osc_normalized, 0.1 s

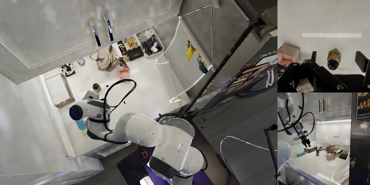R 531 181 161, 28 -30 -91, 27 93 -23, 74. Camera 92 186 1379, 28 -19 -94, -56 -83 0

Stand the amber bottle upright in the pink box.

[0.134, -0.038, 0.027, 0.003, -0.025, -0.007, -0.68]
